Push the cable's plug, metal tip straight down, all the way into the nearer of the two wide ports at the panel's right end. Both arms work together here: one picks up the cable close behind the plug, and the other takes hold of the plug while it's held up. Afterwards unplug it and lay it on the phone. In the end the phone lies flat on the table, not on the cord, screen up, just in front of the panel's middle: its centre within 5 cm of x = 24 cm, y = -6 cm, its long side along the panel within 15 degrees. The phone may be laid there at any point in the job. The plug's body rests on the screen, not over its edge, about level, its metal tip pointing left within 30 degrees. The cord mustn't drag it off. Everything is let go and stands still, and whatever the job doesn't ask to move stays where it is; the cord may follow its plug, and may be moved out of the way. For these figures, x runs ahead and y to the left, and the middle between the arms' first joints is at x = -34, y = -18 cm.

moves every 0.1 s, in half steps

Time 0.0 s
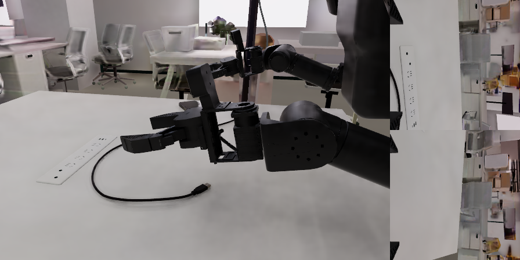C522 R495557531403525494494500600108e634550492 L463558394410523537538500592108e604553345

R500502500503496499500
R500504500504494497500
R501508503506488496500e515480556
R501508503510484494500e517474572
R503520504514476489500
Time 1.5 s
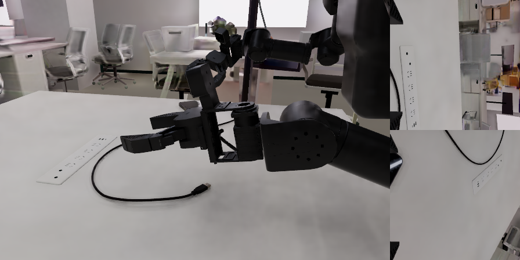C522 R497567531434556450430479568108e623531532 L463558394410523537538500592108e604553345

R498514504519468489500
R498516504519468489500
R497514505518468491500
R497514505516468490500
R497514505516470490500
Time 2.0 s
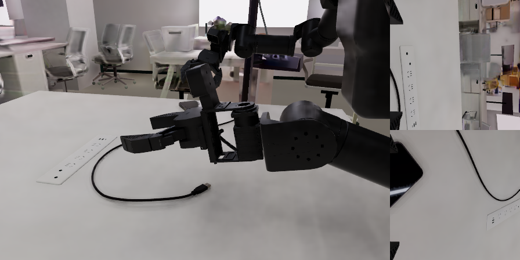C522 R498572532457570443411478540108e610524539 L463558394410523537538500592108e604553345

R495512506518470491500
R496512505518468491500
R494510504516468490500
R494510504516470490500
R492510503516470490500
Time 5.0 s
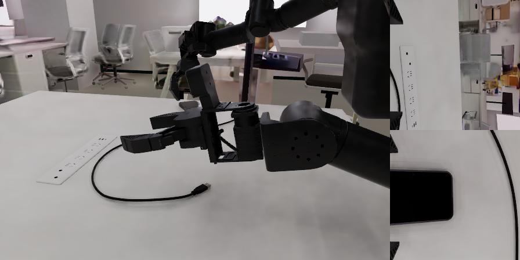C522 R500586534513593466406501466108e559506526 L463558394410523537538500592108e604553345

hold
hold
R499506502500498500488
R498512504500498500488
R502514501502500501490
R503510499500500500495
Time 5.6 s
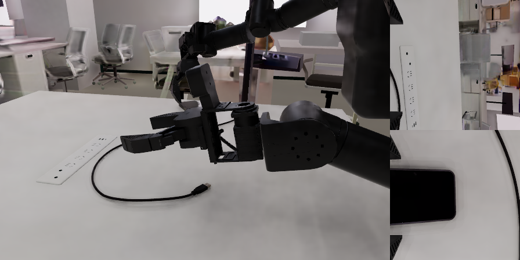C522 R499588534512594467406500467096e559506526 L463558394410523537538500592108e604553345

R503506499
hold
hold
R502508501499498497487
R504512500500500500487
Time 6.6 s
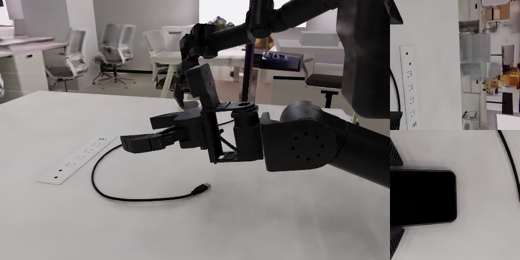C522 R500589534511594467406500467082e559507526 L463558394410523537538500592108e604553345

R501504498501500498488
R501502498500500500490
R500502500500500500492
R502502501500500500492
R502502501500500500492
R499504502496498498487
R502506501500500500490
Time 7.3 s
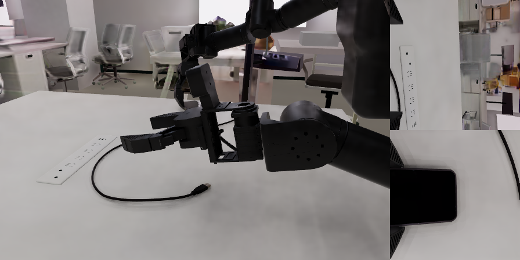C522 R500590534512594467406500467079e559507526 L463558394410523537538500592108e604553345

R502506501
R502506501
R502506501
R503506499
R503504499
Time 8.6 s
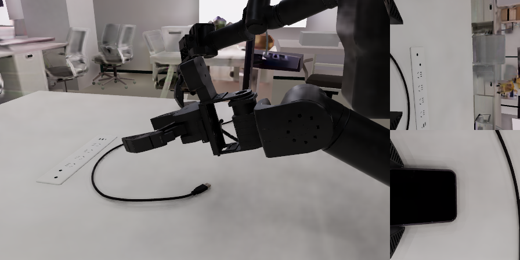C522 R500589532512594467405500468079e554501521 L465560393413536534537499593108e598553341

R479460457502510501490e423406424 L508498497491496472495
R468458445501510503490 L506488496491494472494
R468470441502512501490 L504484495490494473495e408514530
R479480459500508500490 L501484498494498484500e433504510
R475482459499508502490 L498486490493498486500
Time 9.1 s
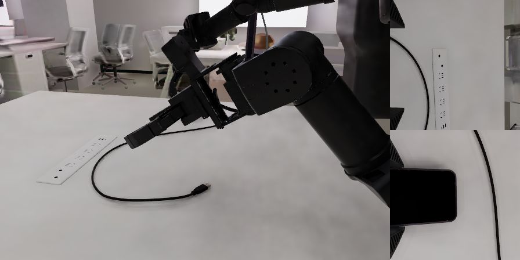C522 R495584519509594466403501476079e541486504 L467560393424558528533498594101e582555345

R474486448499512502490 L507502490490496475500
R473484450499508502490 L499490497494496484500
R476486453502508501490 L501502479490492475495e406464442
R472488447502512501490 L507502477487492467495e396454440
R474486452499508502490e492466465 L506500478490494471500e412450434
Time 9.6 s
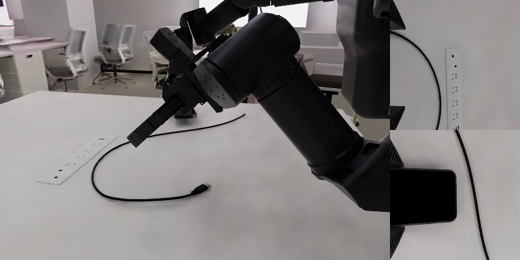C522 R490583507507594466401501484079e537482492 L468560394431568524531498595098e568553342

R474488452499510502490e496464471 L508502477488494465500e411432413
R469486439499512502490 L509506476485494462500e411416407
R471486444498506504490 L507512481485496471500e436430430
R472486447498508504490 L505512489488496479495
R470490442497514501490 L512508497490496473495
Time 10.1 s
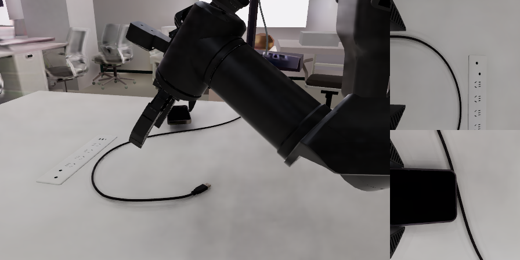C522 R485583495504595468400502493079e537471487 L471561391452587515525497597095e550535323

R463478438493510506490 L507504494492498480500e455422450
R467484440496508505490 L507508490492494485500
R469490434497512501490 L516514494494490480500
R469486439494508504490 L512510494496492485500e477450478
R469486439496508505490 L511512490497488488495e487462481
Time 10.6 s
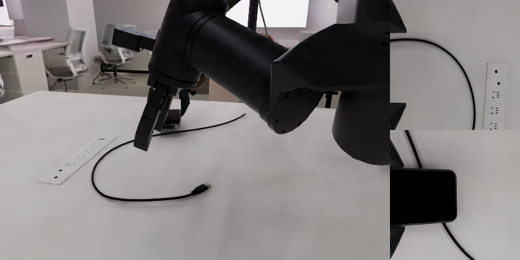C522 R479582481501594466400501501079e538463490 L474563389466594508516498599092e542519315

R470494437499512502490e509482524 L520518492498482486495
R472486438495508502490 L516516494498486490500
R469486439494508504490 L519518493500484491500e501478485
R467492438499512502490 L524520491501476489500e504478482
R473490441496508503490 L520516494500484491500
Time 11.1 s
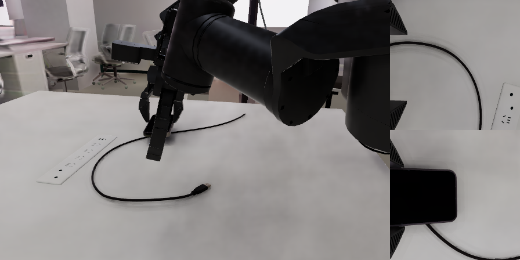C522 R473583468497594467400501510079e539462494 L478568387475597503497496600088e542515312

R473492436495508502490 L522518495500484491495
R471498435497512501490 L523524489501474489495
R476494438495508502490 L523522493501482489500
R476494438495508502490 L524522491501482489500
R471498440497512501490 L525522490502476490500e503484488
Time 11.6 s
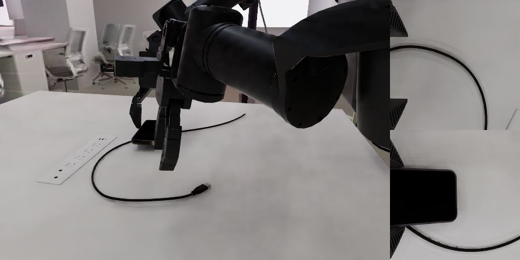C522 R468583458495595469401500516079e539468498 L482572385482598500479496598083e543514310

R477494441493510501490 L521518492502484492500e501480489
R483494448493508501490 L520518494500482491495
R482498458497506501490 L521520492501476489495
R487496458494506499490 L523518498502484492500
R492494465491506500490 L521516499502486492500e496484494
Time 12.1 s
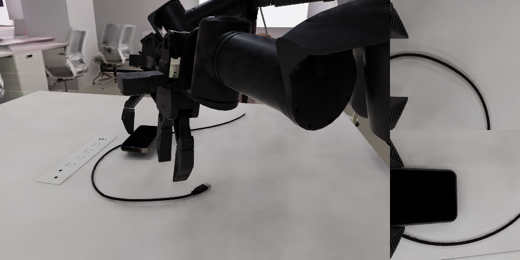C522 R463584446492594468403500523079e540484502 L487577382491600499458497591079e544512309

R494494475494504499490 L520516496502484492500e494480495
R493496486 L517514492501484494500
R498496481494504499490 L513510500500492496500
R499494488 L512510499500494496500
R497494496 L512512499501490494500e495486497
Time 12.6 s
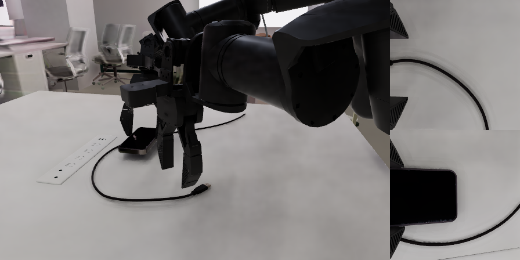C522 R463584444492594467403500524079e541491502 L490581381496600499447499585079e543511308

R497494496 L514512498501488494500e493482497
R497494496 L508506497501494498500
R497494496 L509504500501496498500
R498496499 L508506497502494496500
L509506500
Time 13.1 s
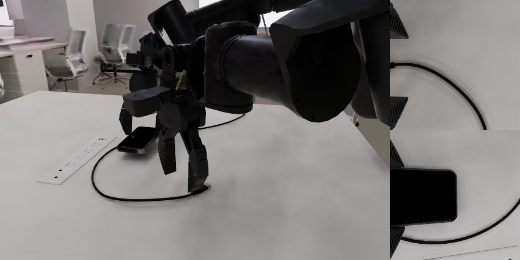C522 R462583444491594467403500525079e541492502 L492582380499600500441500581079e543509308

Le496490500
Le494490499
hold
hold
Re507530503
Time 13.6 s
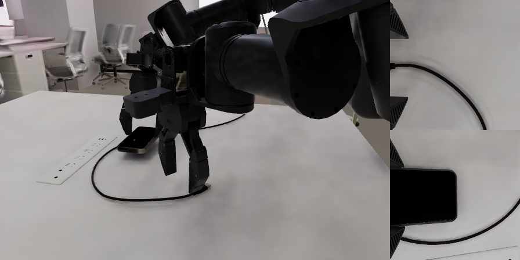C522 R462583444491594467403500524079e541493503 L492583380500600500441500581079e542507307

Re516558503
R502500490e519570498
R502500492e519566493
R505502494
R508504497
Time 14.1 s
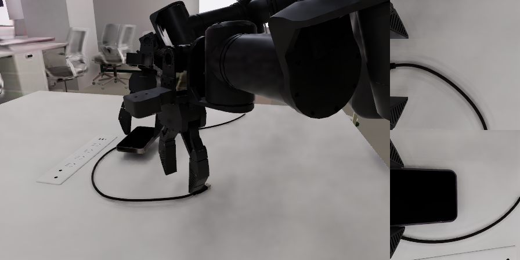C522 R462583443491594466403499524079e544503502 L492582380499600500441500581079e542507307

R505502503
R503502504
R501502503
R500502504
hold
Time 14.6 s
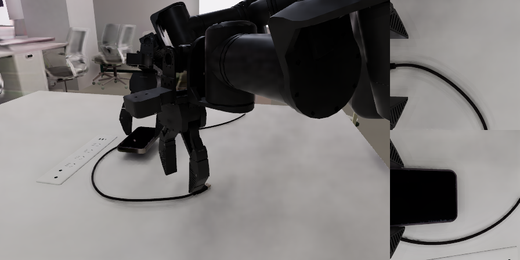C522 R462583443492594466403500525079e544505502 L492582380499600500441500581079e542507307

hold
hold
hold
R497498492495500502490
R496496485489502504490
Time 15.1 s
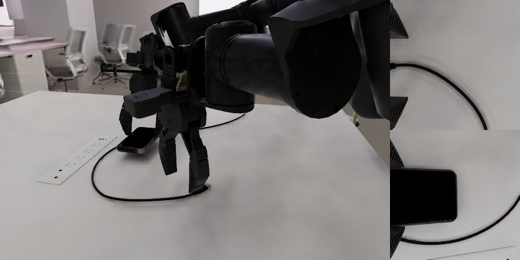C522 R462583443491593464403500525079e545505503 L492582380500600500441500581079e542507307

R495498482487504505490
R496498480485504504490e504498515
R494498480485504504490e505496513
R492498489491502505490
R493498486491502505490
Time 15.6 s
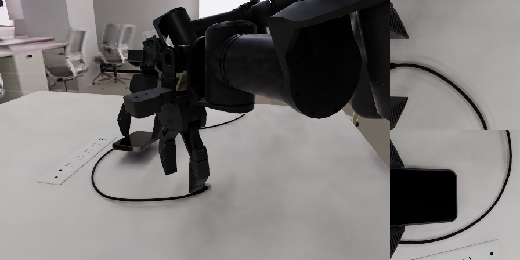C522 R461583438487588455404500528079e546507505 L492582380500600500441500581079e542507307

R496502480489502504490
R494504480489504504490
R493506481490504502490
R495506482490502502490
R495504482492502503490
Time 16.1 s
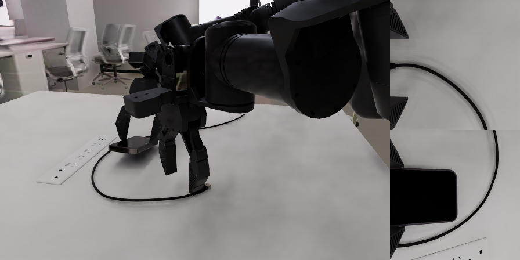C522 R460583434483583447405500530079e548510505 L492582380500600500441500581079e542507307

R498508490
R498510495
R496512498
R497512496
R499512497e496494498
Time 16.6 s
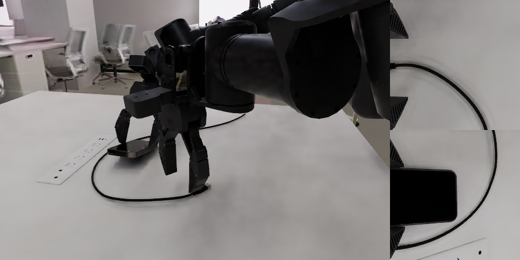C522 R459586432482582445405500531079e548512504 L492582380500600500441500581079e542507307

R499514497e496494498
R500516500
R499516502
R499516502
R501518503
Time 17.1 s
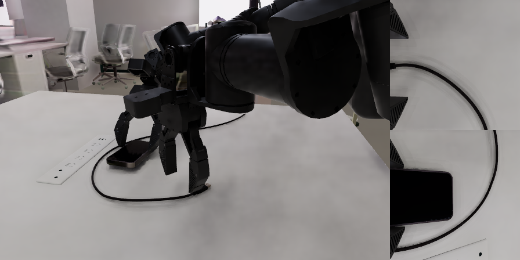C522 R459587431482582445405500530079e547511503 L492582380500600500441500581079e542507307

R501518503
R503518504
R503514504
R505514504
R505514504
R504514506
R504514506
R505514504
R504514506
R504514506
R504512506
R502508505
R502504505
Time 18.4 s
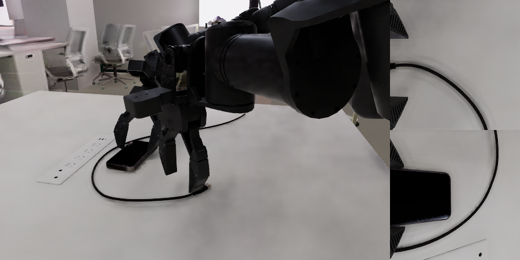C522 R459588430482581445405500530079e547512502 L492582380500600500441500581079e542507307

R500502504
R500502504503500499514
R500502504502500501505
R500496504502500501513
R500490504500500500509
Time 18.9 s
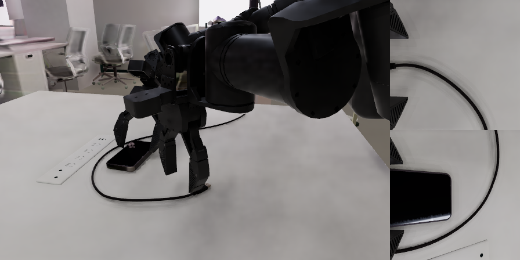C522 R459588431483582445405500530086e547511502 L492582380500600500441500581079e542507307

R498474508500500500511
R498460513500500500507
R493446528492498503500
R492438540484496506496
R484438566477496507485e525486560
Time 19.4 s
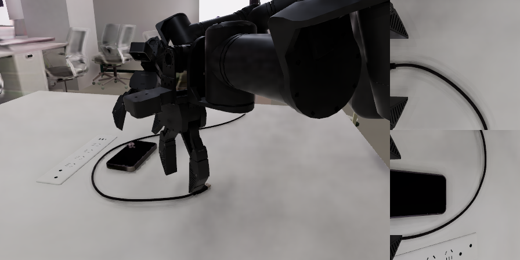C522 R459576436483576438404501527094e549509510 L492582380500600500441500581079e542507307

R483436574472494509485e525490554
R477446591472496507480
R477450591472496507486
R478466574478498505483
R482482556486500502488
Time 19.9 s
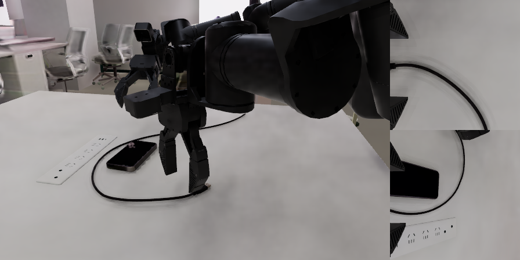C522 R455562455483559421402501521068e553508516 L492582380500600500441500581079e542507307

R488488534490500502492
R490488526492500503500
R492490523493500501500
R492492516
R491492514496500503500
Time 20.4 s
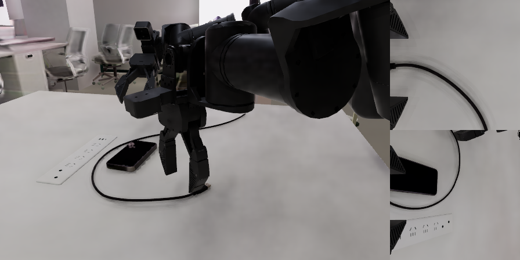C522 R453560460483554417402502521063e551509514 L492582380500600500441500581079e542507307

R494490513
R493492514496500500500
R494490513
R492492512496500503500
R496494509
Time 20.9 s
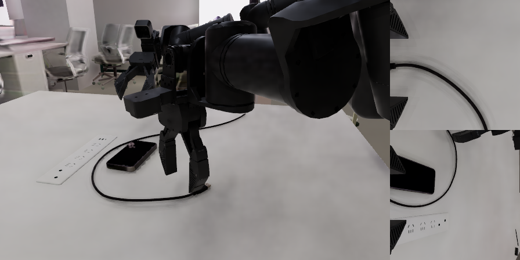C522 R452558463484550415402501519063e549508510 L492582380500600500441500581079e542507307

R496498505
hold
hold
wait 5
Re501500503
R501502503501502498500e501500503
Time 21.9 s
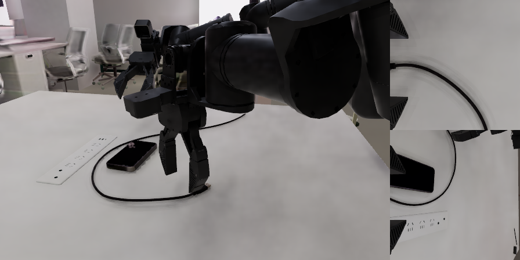C522 R452558463483550415402501520063e549508510 L492582380500600500441500581079e542507307

R501506507e501498503
R498506513498504499500e499498502
R499514517e499496502
R501518521502504496500e500496504
R500520524504506495500e504496511
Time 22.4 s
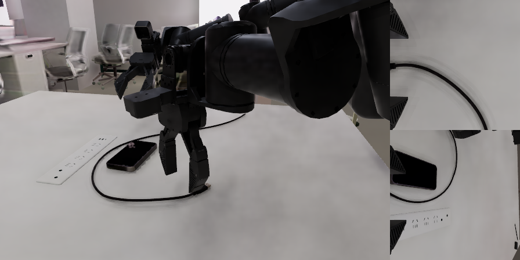C522 R451559466481550415403502522063e549507510 L492582380500600500441500581079e542507307

R500516529502508496500e505496513
R500518533502508496500e504496511
R500522538504508495500e502494510
R497520539504510497500e501492507
R495518544504510497500e502492510
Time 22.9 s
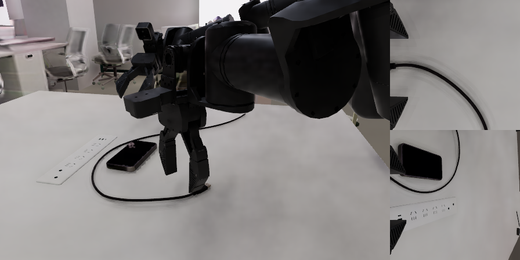C522 R449561475475550417405503531063e549505513 L492582380500600500441500581079e542507307

R499520548506510496500e500492504
R494514546504510500500e500490509
R494510550504510500500e498490504
R493512552509510500500e498490504
R490506553508510502500e499490506
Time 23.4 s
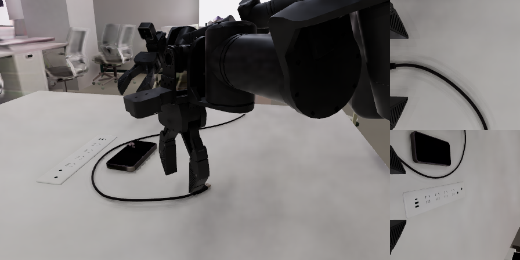C522 R446561487466552421408501540063e549502514 L492582380500600500441500581079e542507307

R489498552507510503500e497492501
R488496548507508503500e497492501
R489490546506506505500e496492498
R486488540508506506500e497490501
R491492533509504504500e499486506
